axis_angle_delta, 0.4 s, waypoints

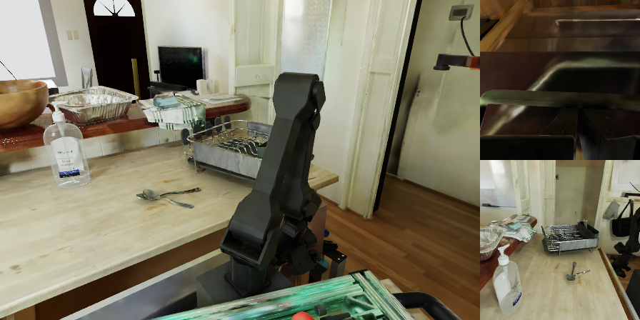R 130 -201 -121, 36 -10 -93, 6 99 -9, 0. Camera -337 258 451, 75 -54 -39, -58 -81 0

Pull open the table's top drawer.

position: -2.4 0.0 -0.1; rotation: 0.45 0.87 0.19 3.3
